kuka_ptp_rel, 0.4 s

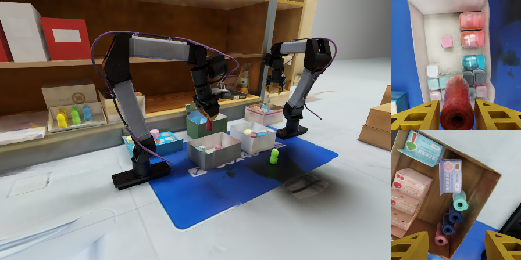R joints -11 71 67 -82 6 50, 191 -454 187, 5 -12 -99, -88 -48 1, 42. L joints -92 77 72 -68 -1 -2, -7 123 192, 0 -28 -96, -100 -1 0, 24. Camera -624 524 449, 81 -44 -39, -48 -88 0

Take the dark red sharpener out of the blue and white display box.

R: GRIP(42.6)
L: PTP_REL {A1 -13.87, A2 15.26, A3 6.41, A4 6.45, A5 0.93, A6 4.03}
L: GRIP(21.7)
